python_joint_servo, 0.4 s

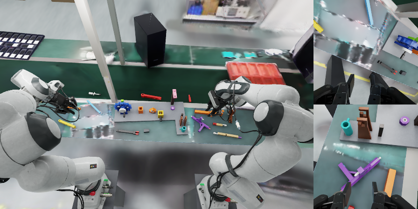R joints -50 19 40 -132 12 134 -122, 478 -362 127, -12 39 -91, 98 21 -4, 42. L joints 11 -12 23 -140 -18 114 12, 369 500 261, 1 -42 -91, 50 -79 36, 32. Camera -132 6 1185, 53 0 -85, 4 -100 2
right.servo_j([-0.875, 0.327, 0.694, -2.304, 0.208, 2.346, -2.130])
right.gripper.move(0.042)
left.servo_j([0.189, -0.204, 0.399, -2.446, -0.306, 1.992, 0.209])
left.gripper.move(0.032)

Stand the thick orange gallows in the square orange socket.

right.servo_j([-0.886, 0.613, 0.590, -2.122, 0.257, 2.478, -2.083])
